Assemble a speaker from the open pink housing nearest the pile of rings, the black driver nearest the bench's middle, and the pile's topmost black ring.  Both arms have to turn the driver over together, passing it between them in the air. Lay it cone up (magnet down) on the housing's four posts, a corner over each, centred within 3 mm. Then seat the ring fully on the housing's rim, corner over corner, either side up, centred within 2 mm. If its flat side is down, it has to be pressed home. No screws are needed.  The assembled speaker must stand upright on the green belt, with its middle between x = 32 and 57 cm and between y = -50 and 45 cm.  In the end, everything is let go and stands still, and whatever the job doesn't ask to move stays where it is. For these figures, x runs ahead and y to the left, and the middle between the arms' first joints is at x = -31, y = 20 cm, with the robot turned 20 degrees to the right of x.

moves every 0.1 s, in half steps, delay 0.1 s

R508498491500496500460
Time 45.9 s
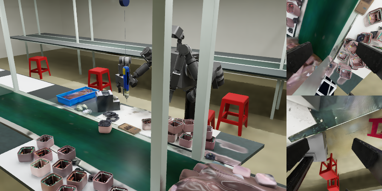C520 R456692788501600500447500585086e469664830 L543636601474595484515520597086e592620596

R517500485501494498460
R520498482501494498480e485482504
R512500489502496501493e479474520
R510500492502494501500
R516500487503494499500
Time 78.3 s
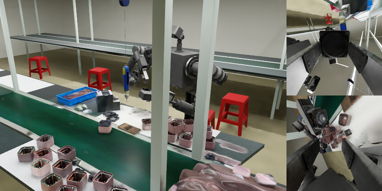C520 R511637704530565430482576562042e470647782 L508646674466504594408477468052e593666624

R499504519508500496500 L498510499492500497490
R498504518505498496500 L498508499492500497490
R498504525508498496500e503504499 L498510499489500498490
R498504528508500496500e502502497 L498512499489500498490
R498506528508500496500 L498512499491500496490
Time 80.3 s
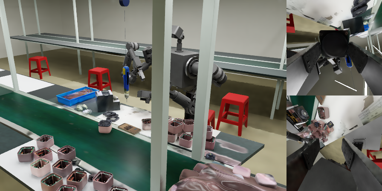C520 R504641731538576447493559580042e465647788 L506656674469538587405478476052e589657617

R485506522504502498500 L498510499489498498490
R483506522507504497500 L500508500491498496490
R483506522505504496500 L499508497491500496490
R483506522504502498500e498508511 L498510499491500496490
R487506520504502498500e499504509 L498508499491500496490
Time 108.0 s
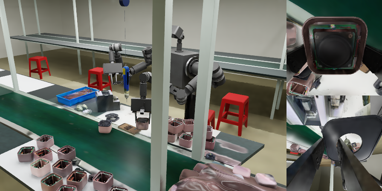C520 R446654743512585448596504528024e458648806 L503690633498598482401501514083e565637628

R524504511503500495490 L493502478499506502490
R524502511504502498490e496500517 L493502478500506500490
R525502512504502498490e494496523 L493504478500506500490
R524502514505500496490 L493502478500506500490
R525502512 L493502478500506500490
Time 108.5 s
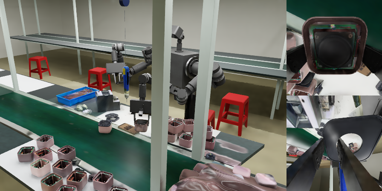C520 R452654747514586450596500527024e458649808 L502691628497598482402501520083e566636626

R520502509502500497490 L492502483e502504501
R520504506504500498490e494494520 L493502481500506500490e502504501
R525504505504502498490e493494522 L493504478500508500490
R526504508505502496490 L492504476500506500490
R527504506505500496490 L492502476500506500490
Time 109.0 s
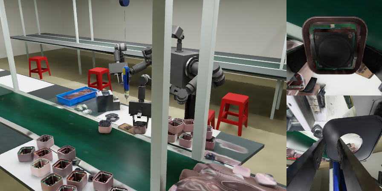C520 R459655749516587453597497526024e457648811 L500692622496598483404501526083e566635625

R527504503504500498490 L491502477500506500490
R527504503504500498490e495494511 L492502476500506500490
R527502506504500498490e494492516 L492502476500508500490
R518502505 L494502484
R519504501504502498490 L494502484500504500490
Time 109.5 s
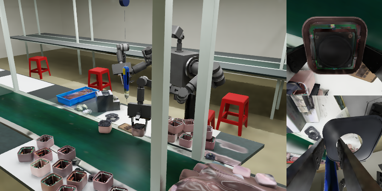C520 R466656750518588456596493525024e457648812 L498693616495598483405501532083e566633623

R526504498507502497490 L493502478500506500490
R527504499 L491502477499506502490
R527504499504500498490e496494502 L491502477499506502490
R527504496507502497490e494492501 L491502477500508500490
R528504497507502497490 L492502476500508500490
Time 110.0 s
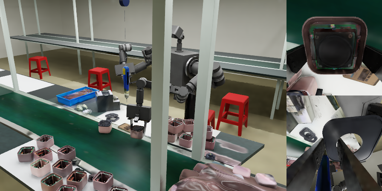C520 R473657750519590461597490523024e457648810 L496693610494598483408501538083e566631622

R527504499 L493502478502506501490
R520502499503500499490 L494502484
R519502496504500498490 L496506488500502500490
R524504492504500498490 L495508489500504500490
R526504493506502499490 L495508489
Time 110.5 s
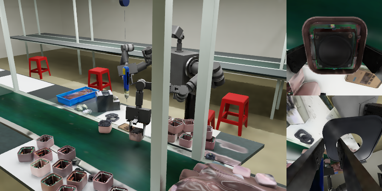C520 R479658749520591464597487522024e458647808 L494695605493598484409501542083e566629621

R526504493 L496508488500504500490
R527504492504500498490 L495510489
R527504492506500499490 L495510489500502500490
R526504493506500499490 L495508489500504500490
R518502495 L497506493
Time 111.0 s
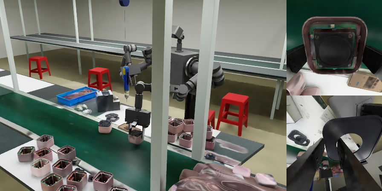C520 R486659748521592468597485520024e458646803 L493697602493598484411501545083e566628622

R517502492503502499490 L499508497
R524504490 L498512499
R525504488503500499490 L500514500
R525502488504502501490 L500514500
R525502488504502501490e515502467 L500514500
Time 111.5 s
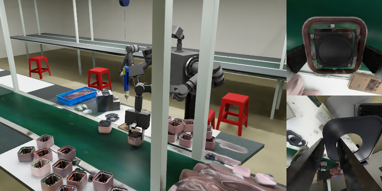C520 R492660745521593471597483518024e460646798 L493700601492599485411500546083e565628622

R525504488503500499490e518506466 L500512500
R525504488504500498490 L500512500
R518502491 L500510500
R517504490502502501490 L500506500
R520506485 L500504500
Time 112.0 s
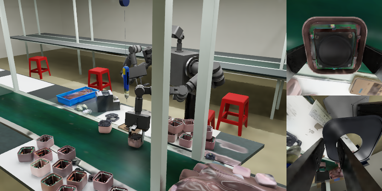C520 R498661742521594473597482516024e463646791 L493703601492599485411500546083e566629623

R521504483502502501490 L500504500
R521504483e519502472 L500504500
R521506483503500502490e520504470 L500504500
R523506484 L500504500
R521504483502502501490 L498504499
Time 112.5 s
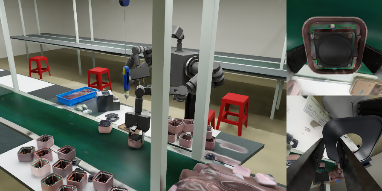C520 R504662738520595475598484515024e467645785 L493704601492598485411500546083e566630623

R519504486 L498504499
R514504483502502501490
R513506477 L499500502
R514506476501500503490 L500500500
R513506477499500504490 L500502500
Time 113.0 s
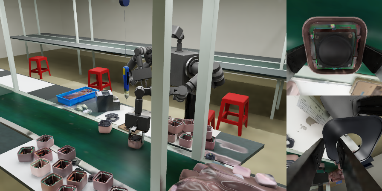C520 R508664733518595476598484513024e469645781 L493705601492599485411500546083e565630623

R511506476
R512506475501502503490
R514506476
R507504486
R503504485498500503490
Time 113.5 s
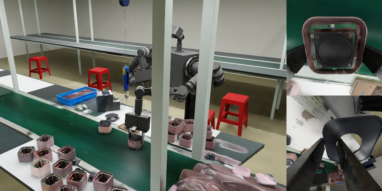C520 R512665727516596476598487512024e472643777 L493705601492599485411500546083e565630623

R501504477497502505490e517504485
R502506472498502503490e518504483
R503506473499500504490
R503506473498500506490
R502506472
